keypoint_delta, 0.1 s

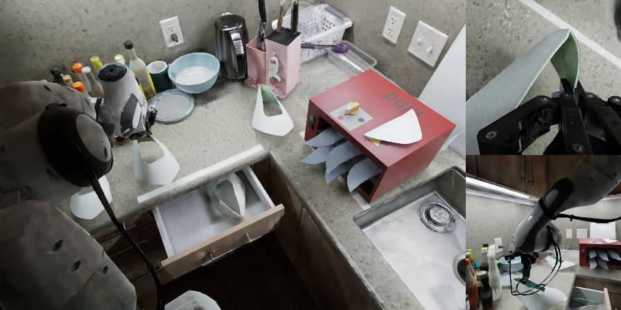R -371 755 705, -11 96 27, 57 -17 80, 7. Camera 862, -8 79 61, 99 10 0

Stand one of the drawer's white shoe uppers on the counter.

R500522508513499512510501498
